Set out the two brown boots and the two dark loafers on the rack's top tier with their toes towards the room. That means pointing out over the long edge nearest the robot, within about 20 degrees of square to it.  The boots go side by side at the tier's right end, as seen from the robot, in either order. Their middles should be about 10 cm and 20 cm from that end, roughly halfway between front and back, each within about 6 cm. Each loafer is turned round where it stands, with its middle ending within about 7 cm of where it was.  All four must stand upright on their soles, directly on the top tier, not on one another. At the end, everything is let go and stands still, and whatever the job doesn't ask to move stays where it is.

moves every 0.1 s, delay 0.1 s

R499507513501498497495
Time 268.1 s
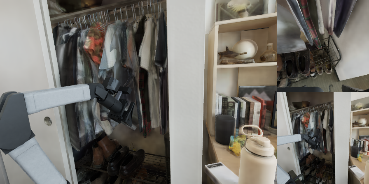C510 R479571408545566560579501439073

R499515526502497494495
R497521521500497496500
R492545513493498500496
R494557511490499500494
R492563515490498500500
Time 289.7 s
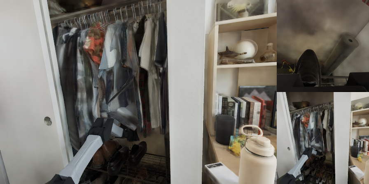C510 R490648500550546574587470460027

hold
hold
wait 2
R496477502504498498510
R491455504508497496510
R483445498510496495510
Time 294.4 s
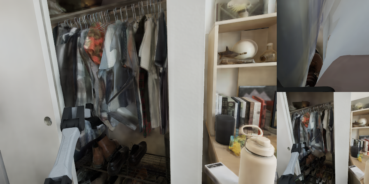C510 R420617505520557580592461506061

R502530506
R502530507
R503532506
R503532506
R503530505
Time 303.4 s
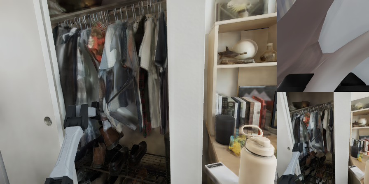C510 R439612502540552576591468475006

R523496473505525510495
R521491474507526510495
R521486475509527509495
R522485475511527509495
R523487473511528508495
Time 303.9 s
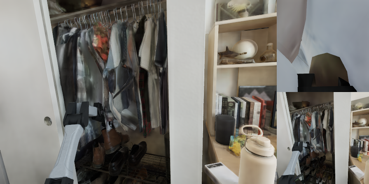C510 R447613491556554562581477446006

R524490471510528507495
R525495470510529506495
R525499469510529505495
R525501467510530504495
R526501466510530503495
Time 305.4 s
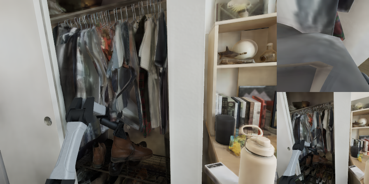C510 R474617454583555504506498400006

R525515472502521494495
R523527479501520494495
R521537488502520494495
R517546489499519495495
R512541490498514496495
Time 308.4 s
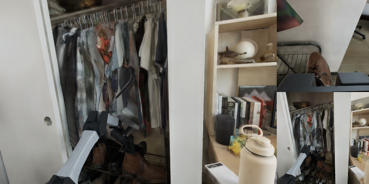C510 R486640443580551468462500407006

R501494505507501498495
R502488510514503495495
R501494504516504493495
R499495494514505493495
R498497490510504494495
R497497492507503496495
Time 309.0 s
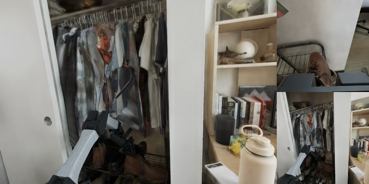C510 R487646442581550471459514410006

R498495495506502497495
R498491499506502498495
R497493499504501499495
R497496500504501500495
R497499499
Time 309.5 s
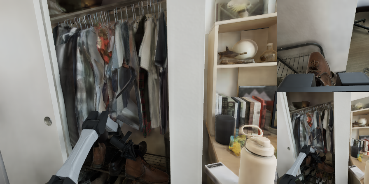C510 R487648441582548471458517411006

R497500499
R497502499
R497504499
R497507499
R497508499
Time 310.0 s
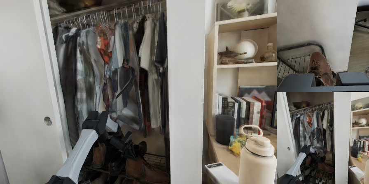C510 R487648442583548472459520411007

R497508498
R496508497
R496508497
R496508497
R496508497
R496508497
R496508496
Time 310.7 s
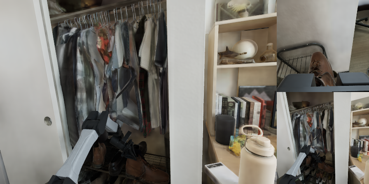C510 R488648442584548472458522412007

R496508495498501503494
R496508495498500503494
R497507496498500503494
R497507495498500503494
R497506496498500503494
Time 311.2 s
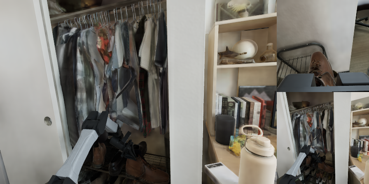C510 R487648442584547472458522412007

R497506497498500503494
R498505497
R498505497
R498505497
R498505498
R499504498
R500503498
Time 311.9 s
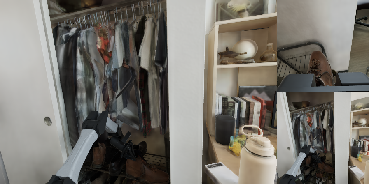C510 R487649442583549472458521412006

R501502499
R501502498
R501502499
R501502499
R501502499
R501502499
R501502499
R501502499
R501502499
R501502499
R500501498500500500535
R499500496500500500535
R499495497501500500529
R498489502502499499507
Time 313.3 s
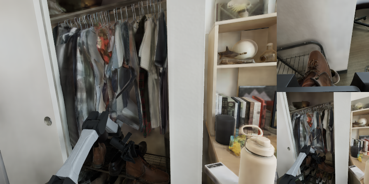C510 R488650440582549470457519412043

R496477511506498498500
R497467514508498498500
R494459514508498498500
R492451515508497498500
R490446516509497498500
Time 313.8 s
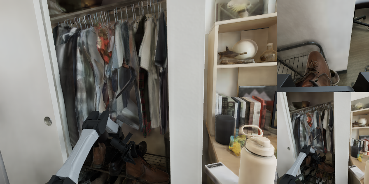C510 R488648440582550471456521412040

R487445514508496498500
R486455510506496499505
R485466507504496499505
R483473505502496500500
R483476506502496500500
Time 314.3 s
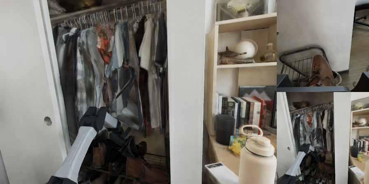C510 R487640440582550472457522413044

R484475510504496499500
R486475512506496499500
R487475512506497499500
R488474512506497499500
R489474514507497499500
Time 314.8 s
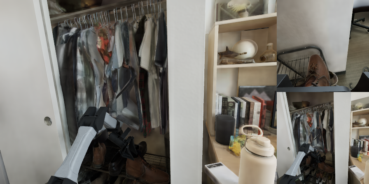C510 R486640439582550472458520412044

R490476512506497499500
R494483508504498499500
R498493502
R500501498
R500503497
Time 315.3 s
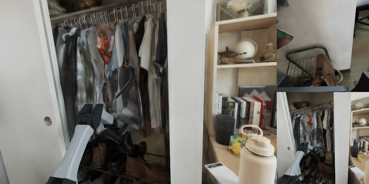C510 R483634442583550477460525412044

hold
hold
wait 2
R503492505502497500500
R504484510503494501500
R505480509501491501500
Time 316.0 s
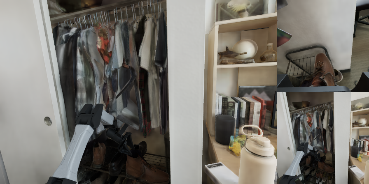C510 R483634443584551479462527412044

R505478505499489501500
R503486499495488502500
R503494494491487503500
R504498493490487503500
R505499492490487504500
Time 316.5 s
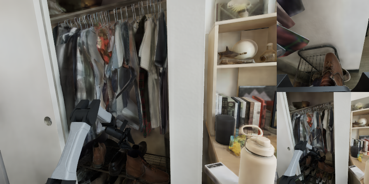C510 R484628446586550493475530408044

R506497493490486503500
R506495494491485503500
R505495494490484503500
R505496494490484503500
R505496495490482503500
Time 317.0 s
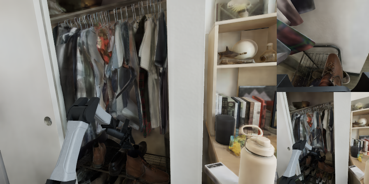C510 R486626445586551505491525404044

R505496495490481502500
R505495496489479502500
R505495496489477501500
R505496497489474501500
R505498496488472501500
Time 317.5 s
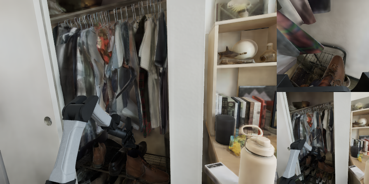C510 R488623445583552522513520403044

R505500496487471500500
R503501497487470500500
R502502498488470499500
R501501499490469499500
R501501499491469499500
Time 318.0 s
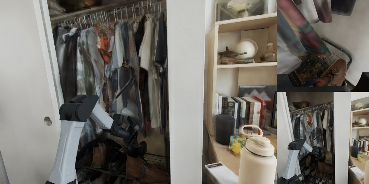C510 R490622443573555541544509411044

R501501500492469498500
R501500501493469498500
R500500501493468498500
R499500502494468497500
R499498503496468497500
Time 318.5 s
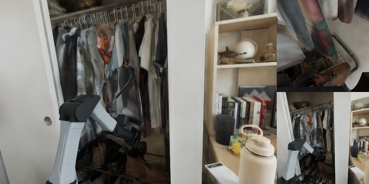C510 R492623442556559559571502430044

R499497504497468496500
R499495504498468496500
R499494505498469496500
R499493505499469496500
R501490509501468495500
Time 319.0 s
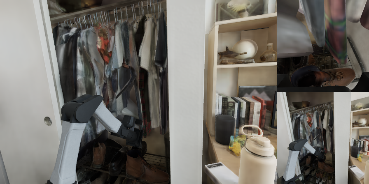C510 R491624441536562570589499455044

R504486512503468494500
R506485515503468493500
R506489515503469494500
R505494514503469494500
R505500512503469495500
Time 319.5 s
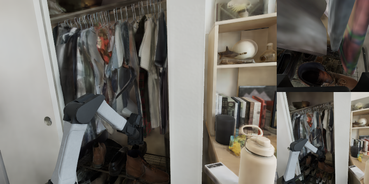C510 R491620442509561578600496492044

R504503511502469495500
R505503513503469494500
R507501516505469493500
R508501517507470493500
R508502517507470493500
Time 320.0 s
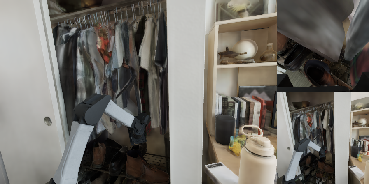C510 R491621444482563576596495527044

R508503517507471494500
R509503518508473493500
R510503519510474493500
R509505519509476493500
R509506520509477493500
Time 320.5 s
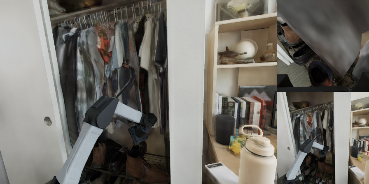C510 R490621447460562567582493556044

R508507520509479493500
R507508521509479493500
R504509521509480494500
R503510522509481493500
R499511522509481494500
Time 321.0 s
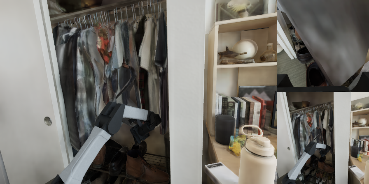C510 R491622451447561559567488573044

R495512523508481494500
R493519523508482494500
R493524522508485495500
R494525517506488496500
R497525512505492498500
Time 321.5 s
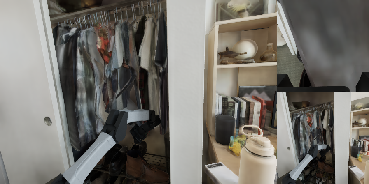C510 R489626457440561551551481584044

R499522509504495499500
R500521507503497499500
R500520508503498500500
R498521507
R496524504
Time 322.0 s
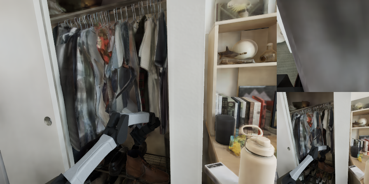C510 R489628459440561551548477584044

R495526504500498502500
R494525503499498502500
R494524502499498502500
R495521502499498502500
R496519502
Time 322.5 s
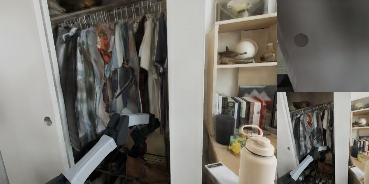C510 R489630460440561551548477585044

R497519502
R497516502
R497511502
R498504502
R500500503
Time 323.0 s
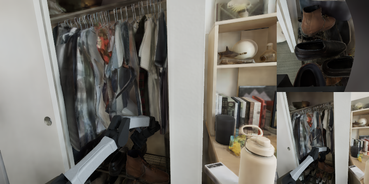C510 R488635460438561549547479586044

R501499502
hold
hold
hold
R501515504
R502527507500501499500
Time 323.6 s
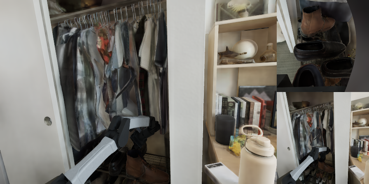C510 R489635461438561550547477585044

R500527506
R496528502497501501500
R494527500496502502500
R496524500497502502500
R494523497495502502500
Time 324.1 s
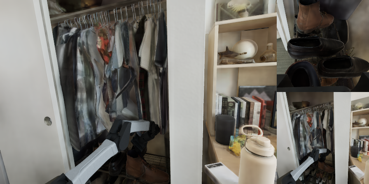C510 R489644465440560552546473585044

R495523497495502502500
R495524497495502502500
R495520496495502502500
R496517496496502502489
R497515497496502501489
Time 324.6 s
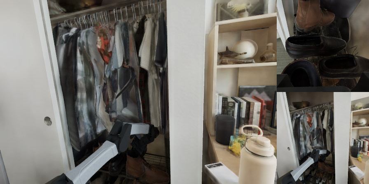C510 R488649466440560552546473585036

R497517496496502502500
R497518497496502501500
R497520497496501501500
R497519496496501501500
R498516496496501501500
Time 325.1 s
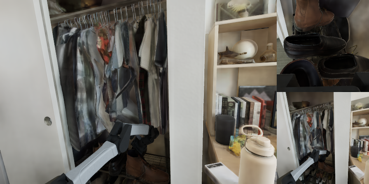C510 R488652466439560552547475584034

R500508498
R501502500
hold
hold
R502500500499501499467
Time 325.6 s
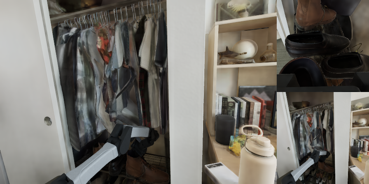C510 R487654465439560551548477585034

R502499500499501499467
R502499500500501499482
R503499502502499498483
R502499502502499498484
R503499503503499497484
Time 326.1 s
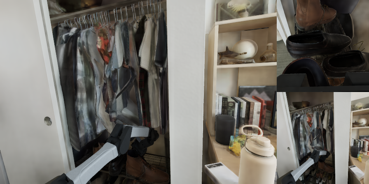C510 R487654464439561550550481584018

R502499503503498497490
R502499502503498498490
R502499503503498497490
R502499503503498497490
R502499503503498497490
R502499502503498498490
R502499502503498498490
R502499503503498498490
R502499502503498498490
R502499502503499498490
R502499502502499498490
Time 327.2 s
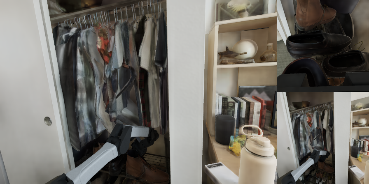C510 R487654464439561550550480584018

R502499502502499498490
R502499502502499498490
R502499502502499498490
R504483505504499496490
R507466507507499494490
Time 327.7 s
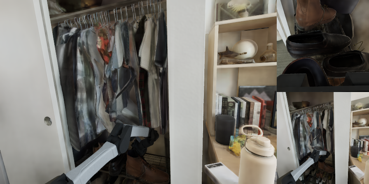C510 R487654464439561551550480584018

R507452507508499493490
R508438507509499492490
R506430505510499493485
R505422504510500495486
R506428507510501496487
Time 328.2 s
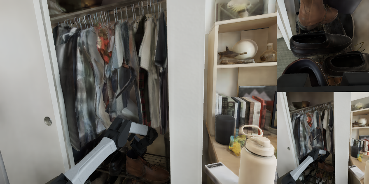C510 R486650461441563550547476585013

R505433505508506500488
R503441500506510503489
R500448494502514508489
R499451492500516511490
R501453494501517512490
